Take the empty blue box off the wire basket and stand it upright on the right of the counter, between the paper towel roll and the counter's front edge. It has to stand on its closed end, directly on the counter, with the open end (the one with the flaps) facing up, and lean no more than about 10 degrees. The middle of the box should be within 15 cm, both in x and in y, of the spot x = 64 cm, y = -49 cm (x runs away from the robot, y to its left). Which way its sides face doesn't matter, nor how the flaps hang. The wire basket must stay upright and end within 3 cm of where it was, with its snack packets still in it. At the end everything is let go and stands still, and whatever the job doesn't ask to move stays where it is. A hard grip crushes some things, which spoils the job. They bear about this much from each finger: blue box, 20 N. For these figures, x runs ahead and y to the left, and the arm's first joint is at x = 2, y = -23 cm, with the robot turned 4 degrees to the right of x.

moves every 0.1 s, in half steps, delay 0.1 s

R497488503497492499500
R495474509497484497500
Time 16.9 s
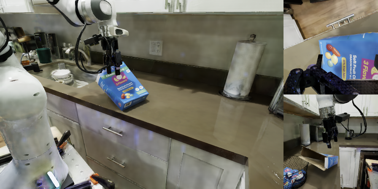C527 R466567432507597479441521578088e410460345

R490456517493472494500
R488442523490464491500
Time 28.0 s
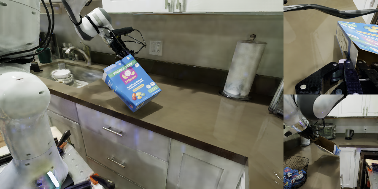C527 R492560454560563452432509427003e433470378

R568416402542502501496
R565422405539504504496
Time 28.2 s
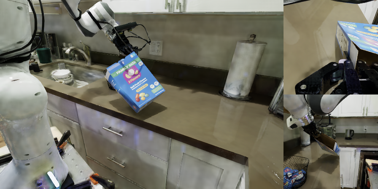C527 R497555449559569457430517430003e429466369

R559432412536504506496
R549448428529504507496
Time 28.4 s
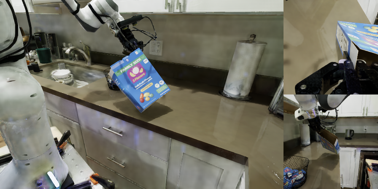C527 R503549442557574464428524435003e423462360

R551460438527504507496
R554468445526506510496
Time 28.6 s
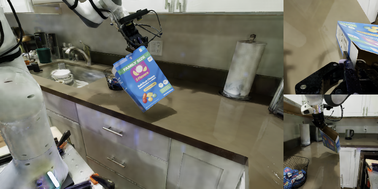C527 R508545436555578469426528439003e419461354

R555472451525506511496
R561474455524508514496
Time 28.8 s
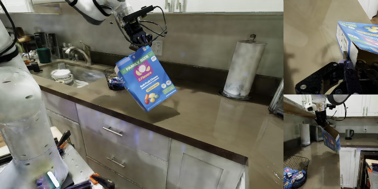C527 R512543431552581473423531444003e416460350

R566478455524510515496
R562482462522510514496
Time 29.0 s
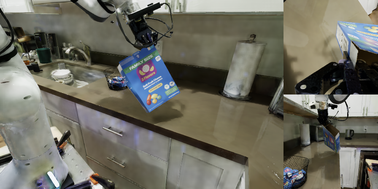C527 R516541427548585477420532450003e415460347

R567486464520512515496
R573490467519512518496
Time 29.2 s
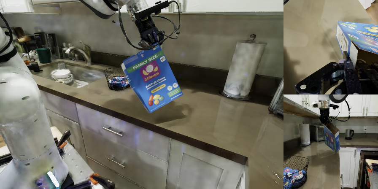C527 R521540423544588481416533456003e415460346

R568490476518510516496
R579494480516512517496
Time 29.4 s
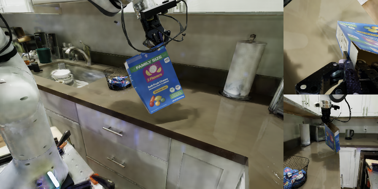C527 R526540419540590484413532462003e416460345

R587500483517514519496
R585506490514512518496
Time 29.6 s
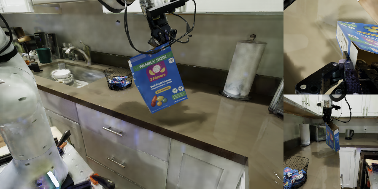C527 R530539416536593487410530469003e418460345

R594514491515514519496
R599518491515516519496
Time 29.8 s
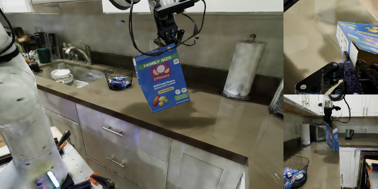C527 R535539413531595491407528475003e421460346

R596520494514514518496
R599526495514514518496
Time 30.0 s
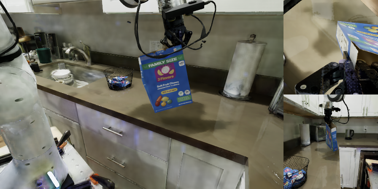C527 R541540411526596494405525482003e425460348

R599532495514514518496
R597536496513514518496
